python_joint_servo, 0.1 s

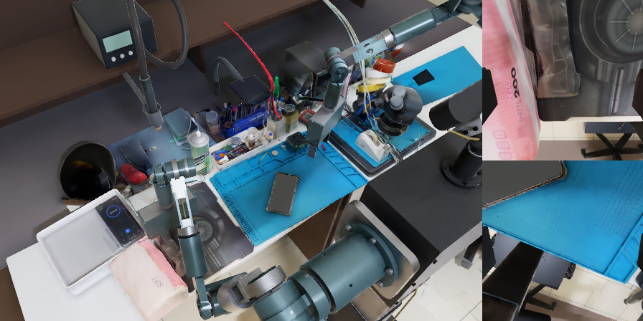R joints 23 94 -38 -76 130 58 40, 412 -96 199, -1 7 -100, 36 -93 -7, 80. L joints -109 -87 103 -116 -9 133 -18, 424 421 134, 0 1 -100, -1 -100 -1, 80. Camera -135 565 1146, 52 -35 -78, -55 -83 0
right.servo_j([0.406, 1.641, -0.665, -1.332, 2.264, 1.017, 0.691])
right.gripper.move(0.080)
left.servo_j([-1.901, -1.512, 1.806, -2.018, -0.161, 2.327, -0.307])
left.gripper.move(0.080)

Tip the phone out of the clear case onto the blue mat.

right.servo_j([0.398, 1.650, -0.663, -1.307, 2.269, 1.034, 0.676])
right.gripper.move(0.040)
left.servo_j([-1.897, -1.538, 1.830, -2.026, -0.137, 2.336, -0.357])
left.gripper.move(0.040)
